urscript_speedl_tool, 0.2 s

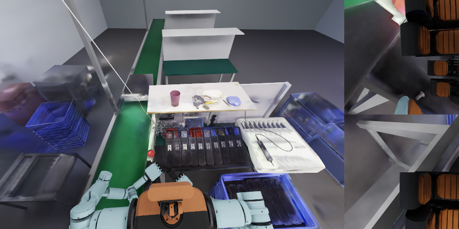R 35 1233 390, -5 89 44, 30 44 -85, 144, tips -79 -43 124, -125 -204 92, -100 -217 87, -14 -82 62, 5 -92 53. L -116 1208 468, -9 89 45, 51 -35 78, 29, tips -73 81 102, -75 121 111, -50 127 108, -12 83 62, 8 92 53. Camera 1219, 0 73 69, 100 0 0

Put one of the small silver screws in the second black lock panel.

speedl(in_tool([0.000, 0.000, 0.000, 0.00, 0.00, 0.00]), a=5) # right
rq_move(1) # right
set_thumb([0.000, 0.000, 0.000]) # right
set_index([0.000, 0.000, 0.000]) # right
set_middle([0.000, 0.000, 0.000]) # right
set_ring([0.000, 0.000, 0.000]) # right
set_little([0.000, 0.000, 0.000]) # right
speedl(in_tool([0.010, -0.002, 0.010, -0.07, 0.00, 0.17]), a=5) # left
rq_move(204) # left
set_thumb([0.000, 0.000, 0.000]) # left
set_index([0.000, 0.000, 0.000]) # left
set_middle([0.000, 0.000, 0.000]) # left
set_ring([0.000, 0.000, 0.000]) # left
set_little([0.000, 0.000, 0.000]) # left
